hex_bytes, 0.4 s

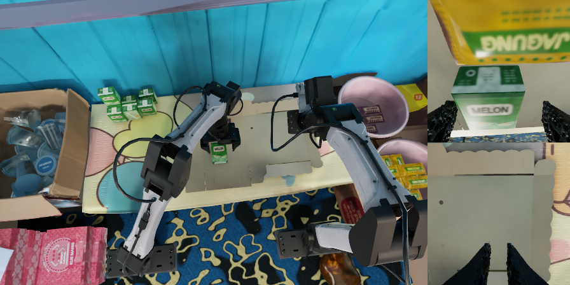R 243 738 338, -3 92 39, 100 0 7, 18. L 11 837 288, 7 95 -30, 100 -4 9, 79. Camera 872, -1 94 35, 100 2 0

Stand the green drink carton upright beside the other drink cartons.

800800800800800800CCE8007F480580D8057FA49D
